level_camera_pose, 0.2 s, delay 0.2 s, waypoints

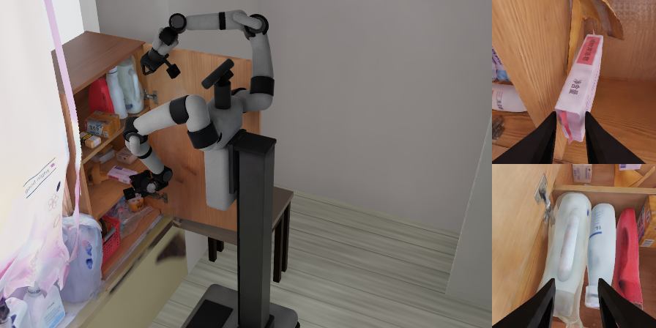R -379 1039 2160, -44 81 38, -47 15 -87, 38. L -476 1506 2083, -73 23 65, -17 -97 15, 25. Camera 1545, 0 56 83, 100 0 0
R405760790456581538453515413038 L381877771427523565483403515025

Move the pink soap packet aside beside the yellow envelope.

R405759790456581538453516413039 L378882765426521564484402514012
